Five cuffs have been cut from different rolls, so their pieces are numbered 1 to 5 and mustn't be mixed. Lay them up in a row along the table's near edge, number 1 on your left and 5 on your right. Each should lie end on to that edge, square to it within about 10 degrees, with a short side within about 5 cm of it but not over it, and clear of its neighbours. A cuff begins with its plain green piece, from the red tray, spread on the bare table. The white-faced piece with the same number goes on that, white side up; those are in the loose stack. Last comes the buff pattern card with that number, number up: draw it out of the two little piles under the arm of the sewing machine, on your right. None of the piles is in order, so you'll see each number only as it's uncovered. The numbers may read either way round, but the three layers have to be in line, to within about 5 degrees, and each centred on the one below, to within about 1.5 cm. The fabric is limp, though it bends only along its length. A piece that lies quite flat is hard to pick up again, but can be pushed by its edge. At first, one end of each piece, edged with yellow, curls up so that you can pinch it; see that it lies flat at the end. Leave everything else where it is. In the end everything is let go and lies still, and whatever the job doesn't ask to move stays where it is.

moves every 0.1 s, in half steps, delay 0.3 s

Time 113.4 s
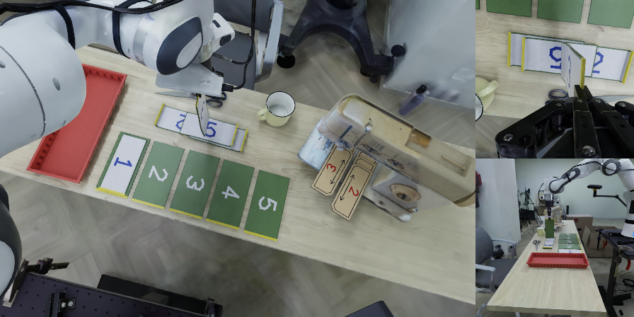C570 R486673357500600499400500508004e434569256

R503494484500462500496
R501496480500462500496
R503496481500462500496
R504498480502462501496
R505498481502462501496
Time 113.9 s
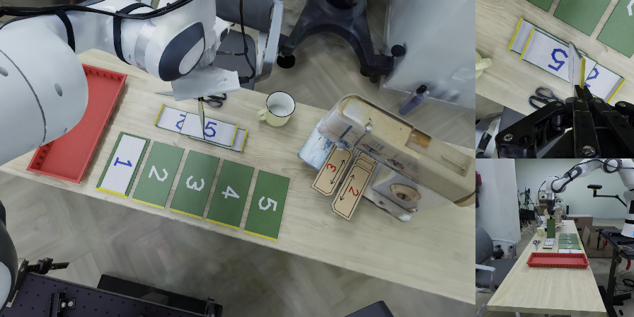C570 R487673353500600498404500472004e435565253

R504498480502462501496
R504498480500462500496
R503498481500462500496
R503498481502462501496
R504498480502462501496
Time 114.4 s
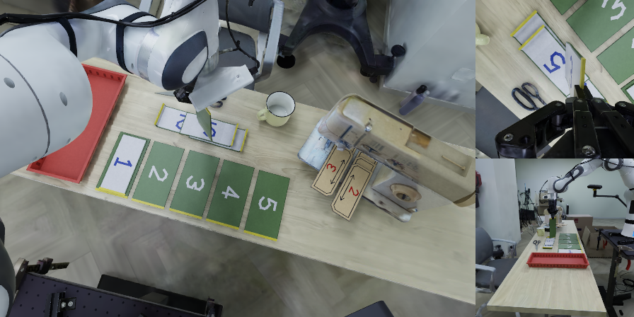C570 R488673349500600499418499442004e437563250

R505496478502462501496
R503498481500464500496
R501498483500466500496
R500498487501478498496
R500498487502480501496
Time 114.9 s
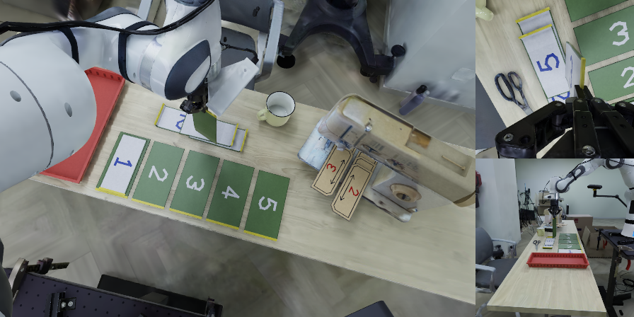C570 R489673345500600499447499415004e439560247

R503498484502472501496
R503498484502474501496
R503496487500480500496
R498498493500490500496
R498498496
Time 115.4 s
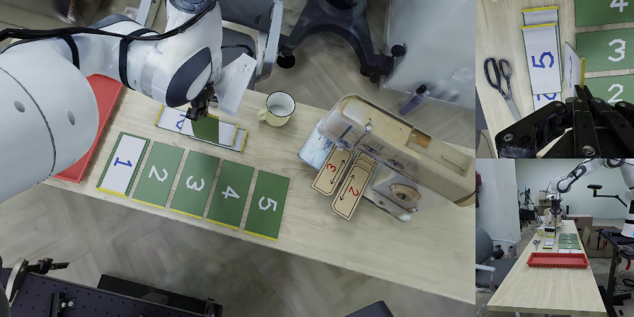C570 R490673342500600499469500405004e440558245

hold
hold
hold
hold
hold
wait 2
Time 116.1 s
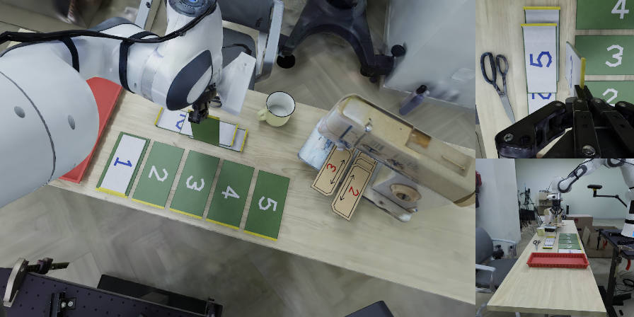C570 R490673341500600499473499404004e440557244

hold
R498520496
R498542493
R496556489
R496552486
R492534472
R489526460
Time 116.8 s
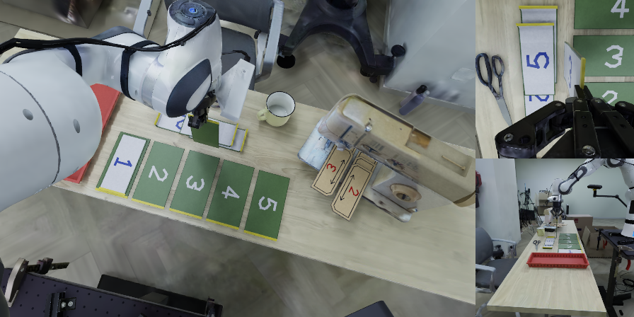C570 R489680339500600499473499404004e440557244

R485528446
R483532439
R483534445
R485532449
R484536448
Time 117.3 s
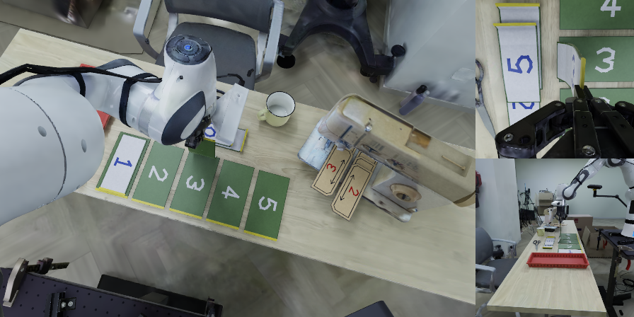C570 R486688328500600499473499404004e440556243

R486540444
R485542446
R485540449
R486542452
R487546453
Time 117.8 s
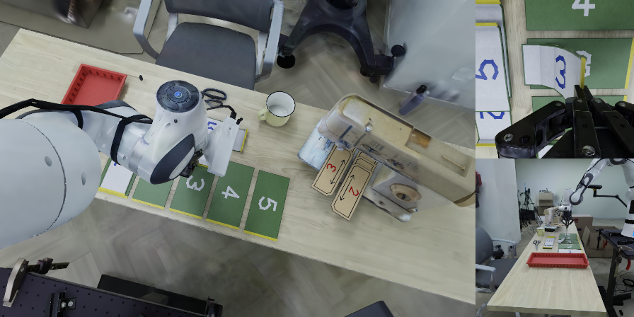C570 R483698313500600499473499404004e440554240

R487550456
R489554457
R489550463
R491548467
R494544476
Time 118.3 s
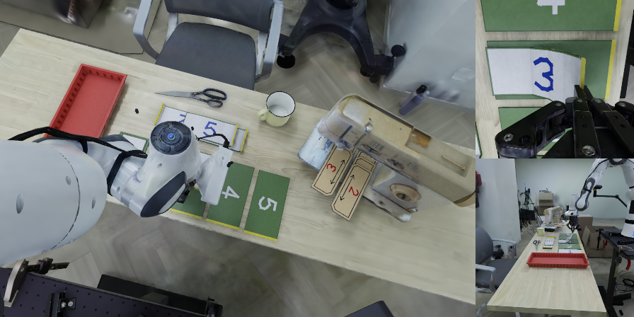C570 R479711300500600499473499404004e441556241

R496540483
R498530490
R498522493
R498516496
R498516496
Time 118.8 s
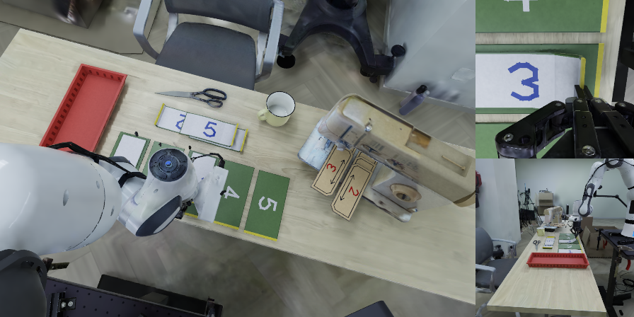C570 R477721294500600499473499404004e445560245

R498510496500500500518
R500504497500500500518
R494502485500500500517
R492502472500500500507
R491502470
